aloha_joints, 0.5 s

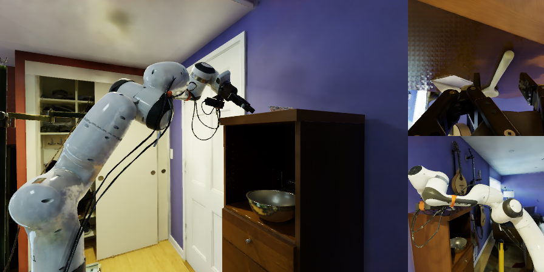R joints -10 34 63 -54 -83 71 83, 689 84 639, 37 -67 -65, 86 50 -2, 50. Camera 114 -625 533, 44 90 -1, 90 -44 0
[-0.171, 0.586, 1.107, -0.942, -1.452, 1.246, 1.441, 0.58]

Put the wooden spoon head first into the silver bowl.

[-0.208, 0.586, 1.082, -0.982, -1.397, 1.316, 1.473, 0.53]
